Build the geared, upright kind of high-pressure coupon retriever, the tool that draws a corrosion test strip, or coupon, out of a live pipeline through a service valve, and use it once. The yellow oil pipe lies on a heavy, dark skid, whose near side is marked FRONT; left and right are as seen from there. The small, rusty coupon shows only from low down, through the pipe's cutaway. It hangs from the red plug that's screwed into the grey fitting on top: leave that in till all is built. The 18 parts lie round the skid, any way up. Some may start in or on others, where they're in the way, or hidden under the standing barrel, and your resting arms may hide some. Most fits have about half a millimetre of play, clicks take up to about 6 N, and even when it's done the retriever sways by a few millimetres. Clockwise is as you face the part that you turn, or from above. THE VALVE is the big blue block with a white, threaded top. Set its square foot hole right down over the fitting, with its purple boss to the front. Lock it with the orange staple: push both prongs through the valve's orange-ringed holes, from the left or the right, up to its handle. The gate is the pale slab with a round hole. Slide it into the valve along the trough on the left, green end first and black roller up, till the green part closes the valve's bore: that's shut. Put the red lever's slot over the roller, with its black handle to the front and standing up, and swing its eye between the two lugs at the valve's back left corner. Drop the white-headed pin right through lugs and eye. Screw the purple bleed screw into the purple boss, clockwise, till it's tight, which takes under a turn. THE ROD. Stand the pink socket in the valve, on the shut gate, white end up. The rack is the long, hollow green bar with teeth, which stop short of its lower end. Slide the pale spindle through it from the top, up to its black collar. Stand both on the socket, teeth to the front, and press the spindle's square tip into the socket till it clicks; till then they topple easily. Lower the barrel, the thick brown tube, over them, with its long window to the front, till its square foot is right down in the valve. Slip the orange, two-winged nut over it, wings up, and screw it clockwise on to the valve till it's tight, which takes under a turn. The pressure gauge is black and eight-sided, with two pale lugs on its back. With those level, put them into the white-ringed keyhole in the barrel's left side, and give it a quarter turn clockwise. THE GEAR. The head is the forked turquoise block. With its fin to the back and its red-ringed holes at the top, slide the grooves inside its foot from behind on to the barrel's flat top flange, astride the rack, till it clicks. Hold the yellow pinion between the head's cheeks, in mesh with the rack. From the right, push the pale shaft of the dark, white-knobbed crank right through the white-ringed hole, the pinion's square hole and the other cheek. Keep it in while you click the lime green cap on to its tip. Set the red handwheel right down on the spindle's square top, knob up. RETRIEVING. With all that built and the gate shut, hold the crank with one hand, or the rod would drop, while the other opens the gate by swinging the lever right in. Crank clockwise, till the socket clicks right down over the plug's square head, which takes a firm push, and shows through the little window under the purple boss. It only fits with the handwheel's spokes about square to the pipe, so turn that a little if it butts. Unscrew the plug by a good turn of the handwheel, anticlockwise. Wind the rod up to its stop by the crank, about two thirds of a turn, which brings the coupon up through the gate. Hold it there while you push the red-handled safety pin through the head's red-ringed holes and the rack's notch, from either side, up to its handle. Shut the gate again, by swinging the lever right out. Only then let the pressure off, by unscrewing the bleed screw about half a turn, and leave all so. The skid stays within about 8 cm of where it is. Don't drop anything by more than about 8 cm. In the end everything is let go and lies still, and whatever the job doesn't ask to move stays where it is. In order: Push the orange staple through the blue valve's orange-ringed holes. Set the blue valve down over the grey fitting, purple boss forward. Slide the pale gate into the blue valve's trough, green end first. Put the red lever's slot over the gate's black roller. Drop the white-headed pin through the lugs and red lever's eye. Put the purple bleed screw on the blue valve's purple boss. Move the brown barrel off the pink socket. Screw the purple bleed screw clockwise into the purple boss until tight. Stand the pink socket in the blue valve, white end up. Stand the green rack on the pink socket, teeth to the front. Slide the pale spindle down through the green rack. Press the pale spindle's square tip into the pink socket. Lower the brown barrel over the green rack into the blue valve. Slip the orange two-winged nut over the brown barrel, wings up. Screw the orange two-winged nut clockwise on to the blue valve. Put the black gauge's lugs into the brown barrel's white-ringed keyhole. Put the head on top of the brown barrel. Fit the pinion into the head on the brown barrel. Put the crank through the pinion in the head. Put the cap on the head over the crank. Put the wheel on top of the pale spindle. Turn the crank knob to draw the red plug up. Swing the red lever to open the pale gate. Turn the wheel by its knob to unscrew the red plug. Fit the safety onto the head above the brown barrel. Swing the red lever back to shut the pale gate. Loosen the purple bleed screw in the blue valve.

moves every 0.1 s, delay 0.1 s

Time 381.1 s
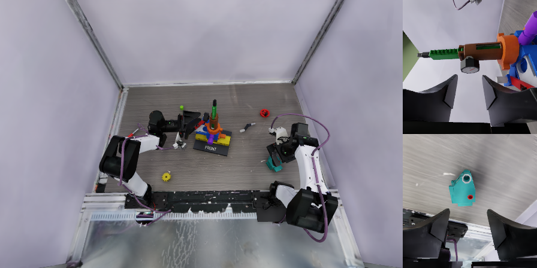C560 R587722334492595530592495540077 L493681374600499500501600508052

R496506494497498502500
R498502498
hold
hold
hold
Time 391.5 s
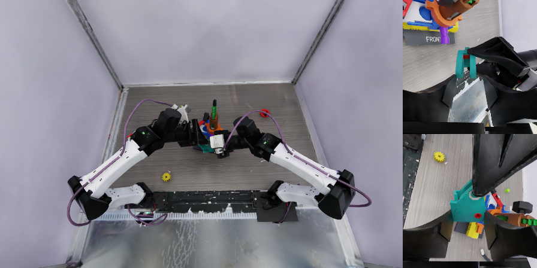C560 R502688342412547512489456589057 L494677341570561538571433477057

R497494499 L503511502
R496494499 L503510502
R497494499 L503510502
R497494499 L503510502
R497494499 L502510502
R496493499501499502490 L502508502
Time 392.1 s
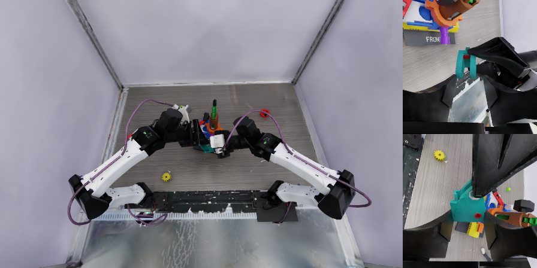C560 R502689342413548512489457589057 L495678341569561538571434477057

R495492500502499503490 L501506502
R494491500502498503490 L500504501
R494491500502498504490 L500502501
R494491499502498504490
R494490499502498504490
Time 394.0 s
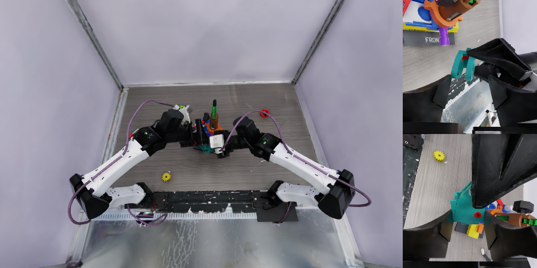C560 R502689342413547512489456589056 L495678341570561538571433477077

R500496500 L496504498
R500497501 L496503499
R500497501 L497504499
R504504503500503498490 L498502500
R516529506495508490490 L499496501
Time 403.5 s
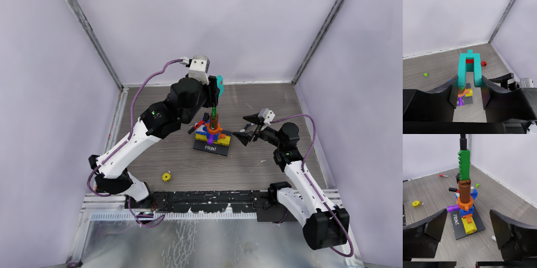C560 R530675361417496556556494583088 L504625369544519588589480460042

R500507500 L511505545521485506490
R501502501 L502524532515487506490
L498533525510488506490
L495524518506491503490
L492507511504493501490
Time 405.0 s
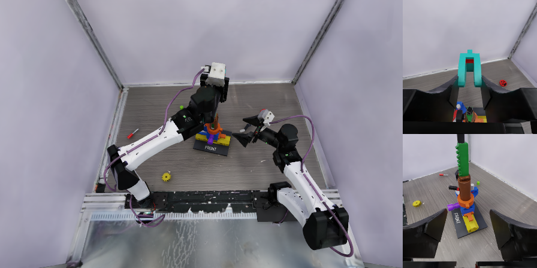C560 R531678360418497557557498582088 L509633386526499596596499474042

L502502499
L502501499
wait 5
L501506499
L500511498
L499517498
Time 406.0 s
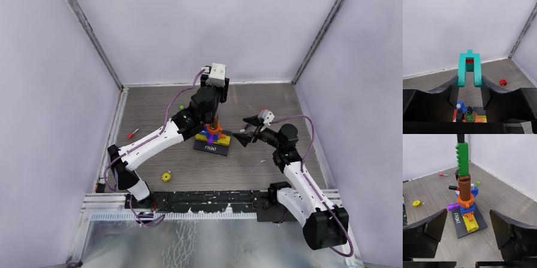C560 R531678360418497557557498582088 L509634386526499596596500474042

L498516497500500498490
L496512497502500496490
L495506496503500494490
L495499496504500493490
L496493496503500493490
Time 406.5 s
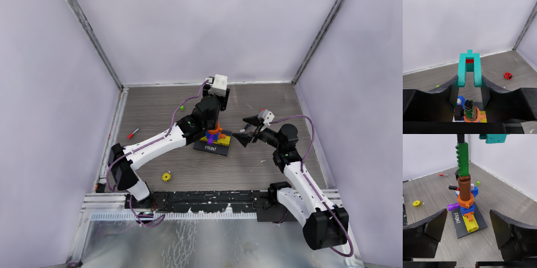C560 R531678360418497557557498582088 L510648386526504596596504473042

L496491497503500494490
L495492497503500495490
L494495497502500496490
L495496497502500496490
L496495496502500496490
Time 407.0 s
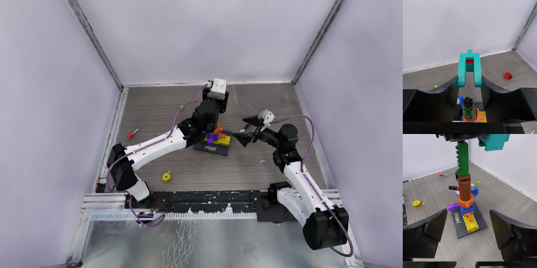C560 R531678360418497557557498582088 L510651386526503596596503473042

L496493496502500496490
L496490496502500496490
L495488497502500496490
L495487497502500496490
L495487497502500496490
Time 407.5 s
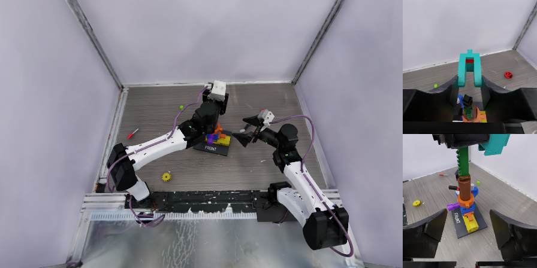C560 R531678360418497557557498582088 L510653386526503596596503473042

L495487497501500497490
L495488497501500497490
L496489497501500497490
L497492498
L500497499
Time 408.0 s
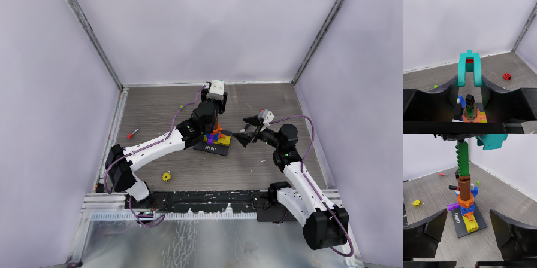C560 R531678360418497557557498582088 L509650385526501596596501474042

hold
L502502501
L501502501
L501502501
L501502501
L501502501
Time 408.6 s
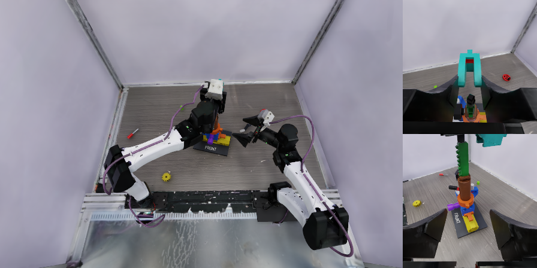C560 R531678360418497557557498582088 L509649385526500596596500474042

L501502501
L501501501
L502501500
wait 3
L501508501501500499490
L502516501
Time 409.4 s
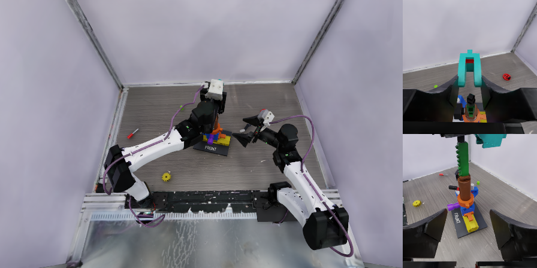C560 R531678360418497557557498582088 L509650385526501596596500474042

L502524501500500498490
L502534500
L502536500
L502533500
L502527500500500499490
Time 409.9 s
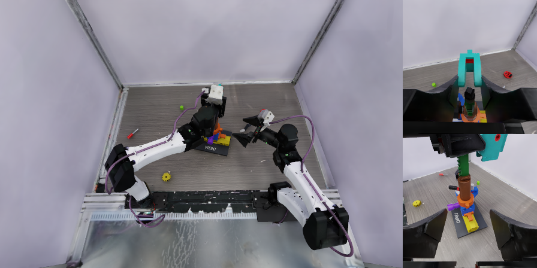C560 R531678360418497557557498582088 L509658385526501596596500474042

L501517500
L500514499
L499514499
L499517499
L499516499
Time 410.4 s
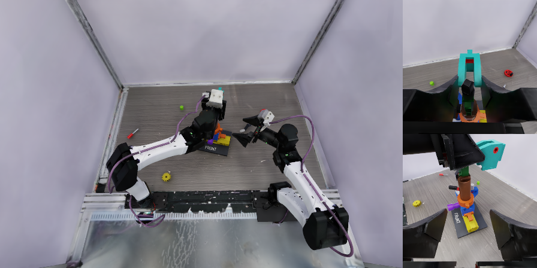C560 R531678360418497557557498582088 L509663385526501596596499474042

L499516499
L499516499499500500490
L499517498
L499516498
L499514498
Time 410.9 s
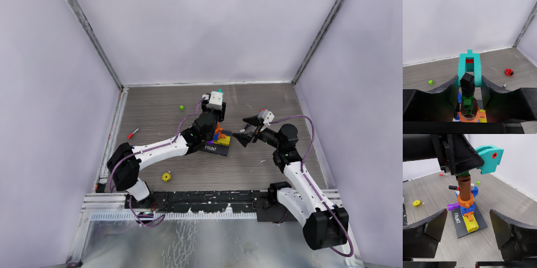C560 R531678360418497557557498582088 L509665385526501596596499474042

L499512499
L499510499
L499510499
L499510499
L499509499
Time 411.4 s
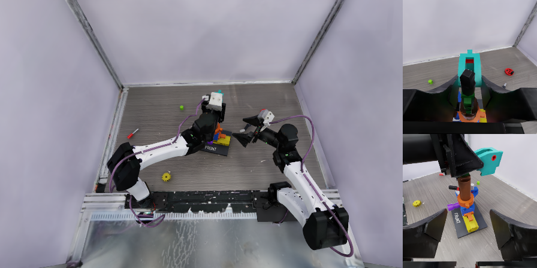C560 R531678360418497557557498582088 L509667385526502596596499474042

L500505499
hold
hold
hold
hold
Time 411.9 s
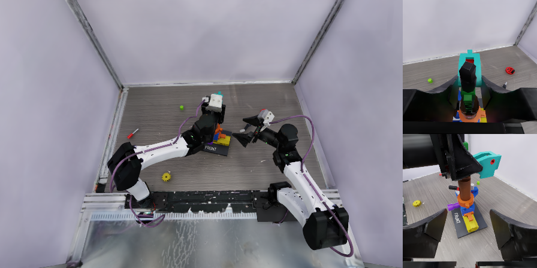C560 R531678360418497557557498582088 L509669385526502596596499474042

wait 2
L499501497
L498501495
L497501496
L497498497
L497494499
L497493499
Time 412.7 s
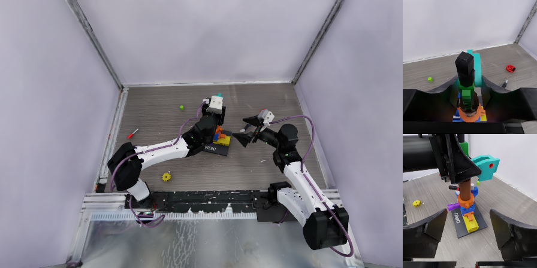C560 R531678360418497557557498582088 L509671384527503596596500473042

L497493499
L497493499
L497493499
L498494499
L498495499
L499497499
hold
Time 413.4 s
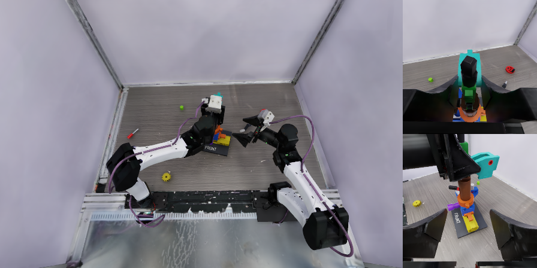C560 R531678360418497557557498582088 L509669384526502596596499474042

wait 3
L501502499
L501502498
L500503496
L499502494
L498501492
L497498492
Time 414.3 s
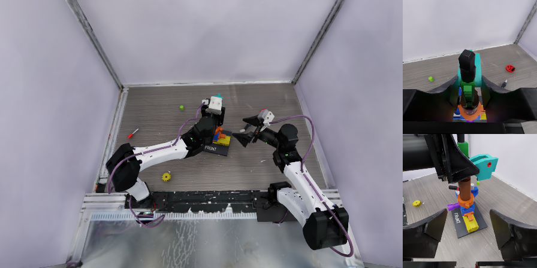C560 R531678360418497557557498582088 L509670383527503596596500473042

L498497494
L499497497
L499498500
hold
hold
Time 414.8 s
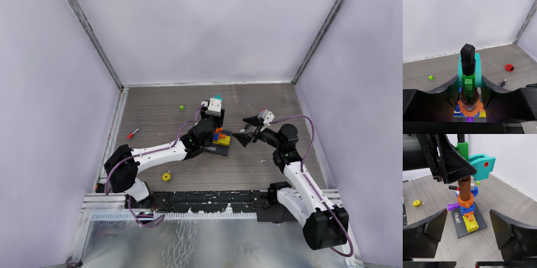C560 R531678360418497557557498582088 L508670381527502596596500473042

L499498499
L498497497501499500490
L498497495
L498497494502500500490
L498498495
L499498498
hold
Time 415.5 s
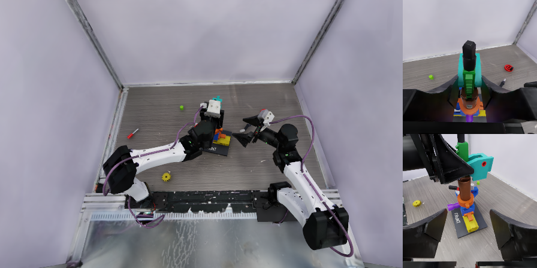C560 R531678360418497557557498582088 L508669379526501596596498474042

hold
hold
hold
hold
hold
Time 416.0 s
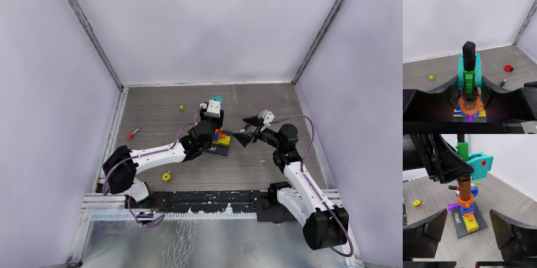C560 R531678360418497557557498582088 L507669379526501596596499474042

L500500497
L499500495
L498500493
L496501492
L497501492
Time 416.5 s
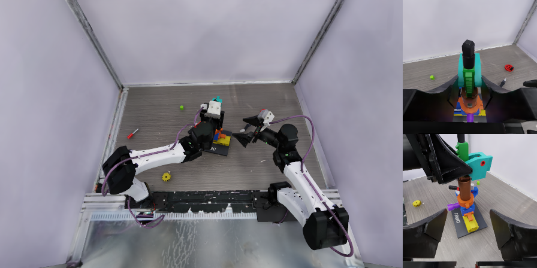C560 R531678360418497557557498582088 L507669378527500596596500473042

L497502492
L499502494
L499501496
L499500498
hold
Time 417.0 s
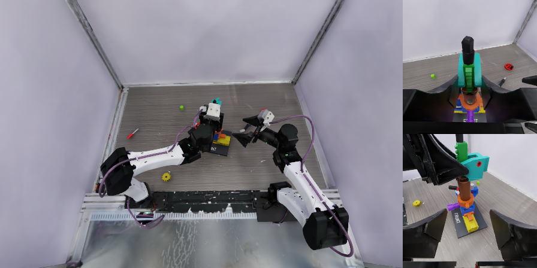C560 R531678360418497557557498582088 L507669376526500597597500474042

hold
hold
hold
hold
hold
hold
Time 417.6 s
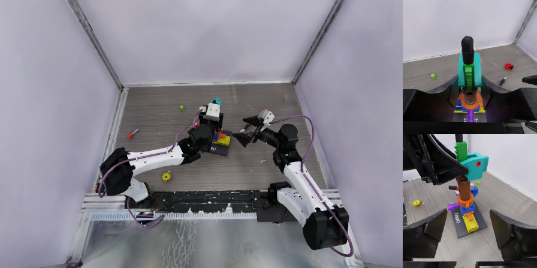C560 R531678360418497557557498582088 L506669376526500596596500474042

L499501495
L497501491
L497501488
L496501489
L497501493
L497501494
L498501494
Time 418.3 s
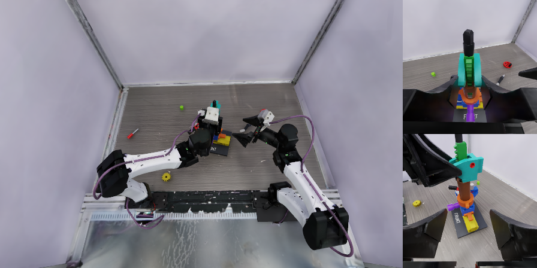C560 R531678360418497557557498582088 L506669372527500596596500473042

L498501492
L498501492
L498500494
L499500497
L499500498
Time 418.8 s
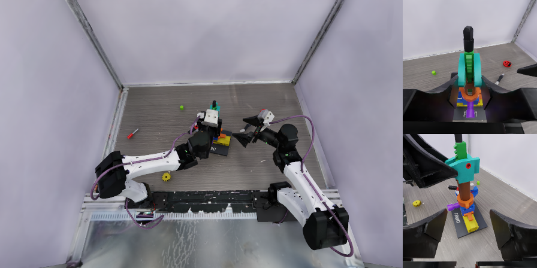C560 R531678360418497557557498582088 L505669369527500596596500473042

L499500498
L499500498
L499500498
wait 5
R508512511491514501494 L499500499499499500514
R517524522481528501494 L500500499499499500514
R522532527474537501489 L494501480499499501514
R524537527471541502493 L488504464
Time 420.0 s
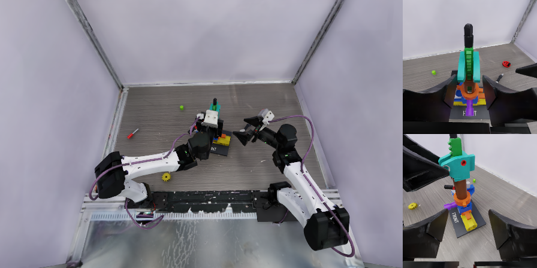C560 R532679362422500563563500578083 L505668368527500596596499473053

R526535528471542502488 L482520467492497503500
R526530528472543502493 L479532478485494503500
R526525529473543503488 L476539493480491502500
R525522527475543503493 L475545498478490503500
R526524525475544503488 L476541496477490502500
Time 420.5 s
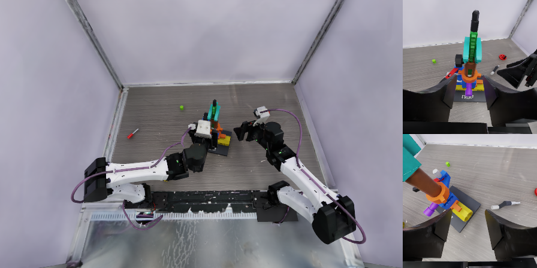C560 R538696371458531585590522537066 L499671355525508596597492475055

R525523523475543502493 L474534495477490499500
R524522522476543502488 L471534493475489498500
R523523520476543502493 L467537491472488497500
R523526516475543501488 L465543488467488496505
R522526514475542500493 L463547484463488495505
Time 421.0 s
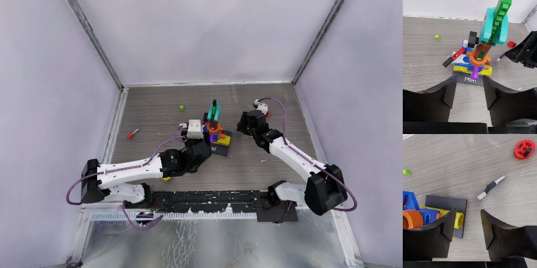C560 R545707379498560580595525484050 L491680351517531594598482488056

R522525513475542499488 L460551479459487495505
R524525511475541498493 L458552475456487494500
R525524509476540497495 L458551473455487493500
R527522508477538496500 L459550471454487492500
R524518508481533496500 L459550469454487492500
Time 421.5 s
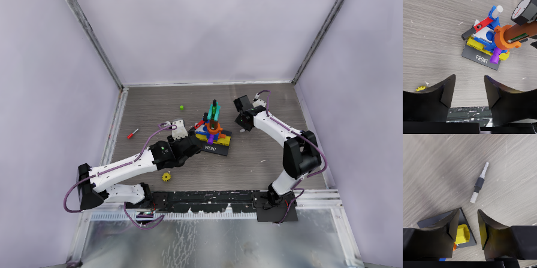C560 R548718387526581552578514439038 L477694346510565575595471513061

R521514509484528496500 L459554465453488493500
R517507502489520496500 L459556464452489494500
R514501497493513496500 L461553463452490493500
R511498492496507496500 L462550463453491492505
R509495494498505496500 L462547463454493492505
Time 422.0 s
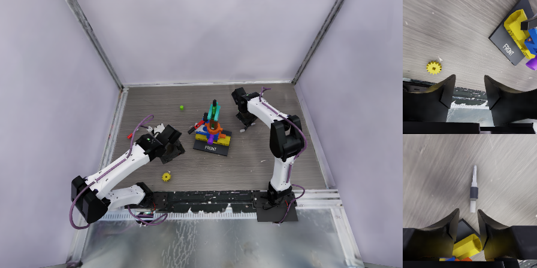C560 R552724391537588530561502420038 L460710339507591540585474545061

R507494497500504496500 L465545464456494491500
R507494498500503496500 L468541464458494490500
R506495500500502496500 L473535466461493490500
R505496501500502497500 L476529468465493490500
R504498501 L487518474474496491500
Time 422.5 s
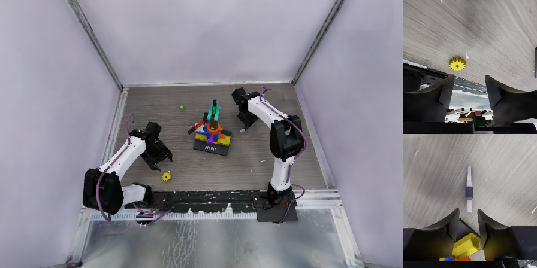C560 R553723390540588528558500419038 L444725332510599501575492566065

R502501500 L495509478481499492500
R501503499 L502501481487501493500
R500503499 L504499484489500494500
R500502500 L503499484489499495500
L503500484489499496500
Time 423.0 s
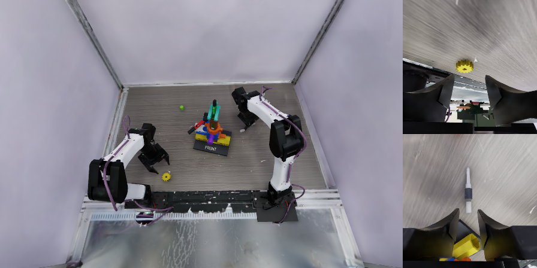C560 R554722390542587527557498418038 L442729329514599491573496568065

L502500486490499497500
L501499489492499498500
L500499493496499499500
L500499497
hold
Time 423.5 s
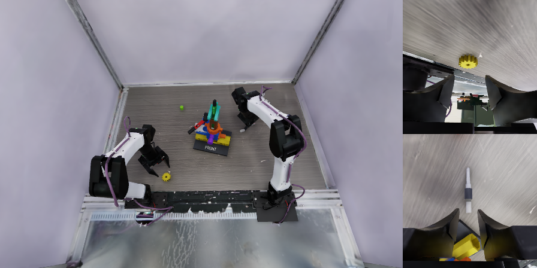C560 R554722390542587527557498418038 L442729325517597482573500569065

hold
hold
R501504502501499500500 L501503500501508500500
R502507504 L502505500501516500500
R503510505 L503508499501523500500
R505513503 L503510499501527500500
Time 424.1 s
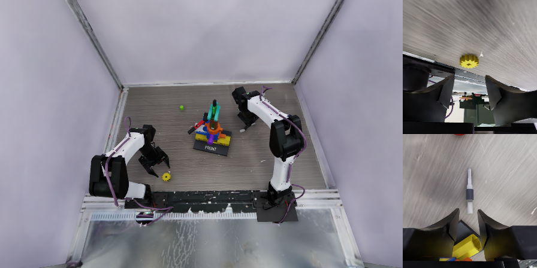C560 R554722391541587528557500418038 L442729324517596479577500564065

R506516501 L503510502503529501500
R506517501 L502509505505529501500
R505517501 L502509507505529501500
R505516501 L502509509505528501500
R505517501 L502509510505523501500
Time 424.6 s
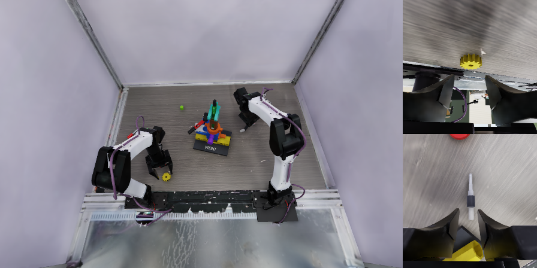C560 R556726393541586529556500417038 L444732320511595472593500537065

R505516501 L502508512506519501500
R505517501 L501509513507513500500
R505516499 L501510513507509501500
R503514498 L501509512506506501500
R501510498 L500510508505505501500
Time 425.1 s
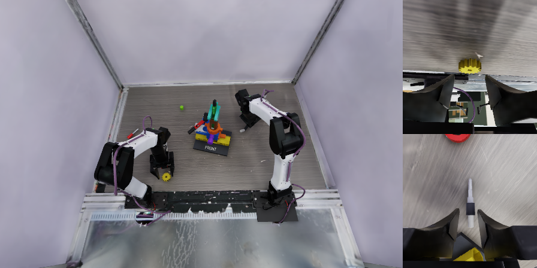C560 R558730394542586528556500417038 L445734321508596472598498520065

R500507498 L499512505503504502500
R499506497 L499511504503503502500
R500506496 L499511503502503502500
R500506496 L499511503503502502500
R500506496 L499510503503502502500
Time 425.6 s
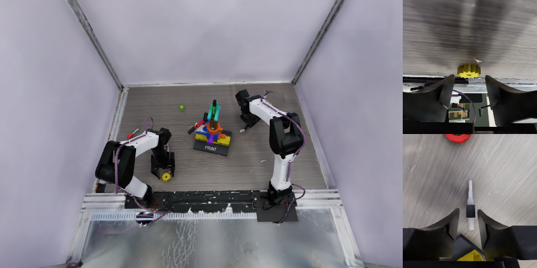C560 R558731394542586529557500418038 L445737321507596473598498518065

R499503498 L498508503502502502500
R499502499 L499506504502502502500
L499505504502502502500
L499505504503502502500
L498504504503502502500
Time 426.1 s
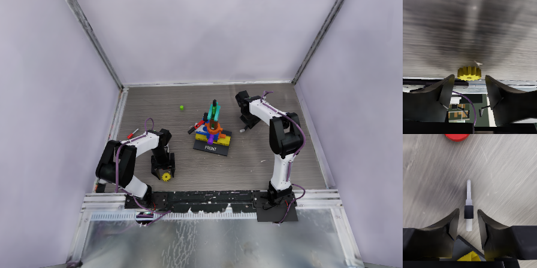C560 R559732394542586529558499418038 L445738321507596473598498518065

L499504504502502502500
L499503503
L499502502
hold
hold
